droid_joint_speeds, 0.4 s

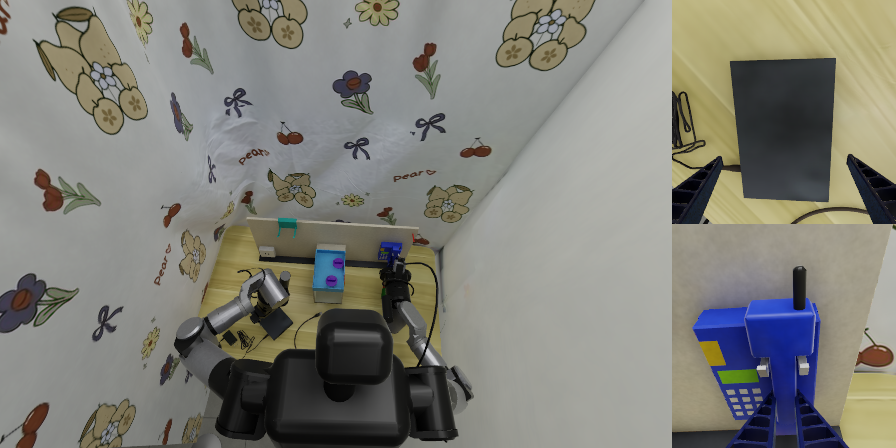R joints -13 -30 26 -100 35 36 -20, 538 -233 145, 97 -2 -24, -3 -100 -3, 16. L joints -38 54 -41 -110 51 98 -7, 325 261 78, 6 18 -98, 70 -71 -9, 103. Camera -82 22 1413, 52 -1 -85, 2 -100 2

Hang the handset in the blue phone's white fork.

[0.01, 0.03, -0.01, 0.06, 0.05, -0.05, 0.03, 1.00, 0.00, 0.00, 0.00, 0.00, 0.00, 0.00, 0.00, 0.00]
